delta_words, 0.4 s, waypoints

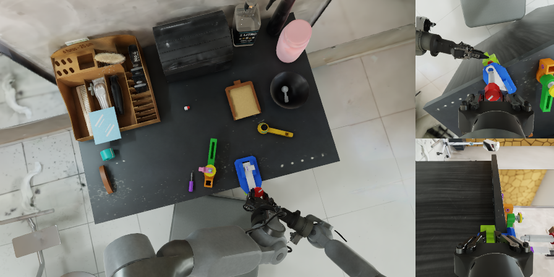R 188 1202 -90, -86 1 51, -3 -100 -2, 18. L 179 1034 -60, 9 92 37, -97 -1 26, 35. Camera 1150, 1 99 12, 100 -1 0

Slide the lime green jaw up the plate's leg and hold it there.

R right 1 up 3 away 4 tipaway 1 close 14 L right 1 down 8 near 2 tipaway 0 close 15
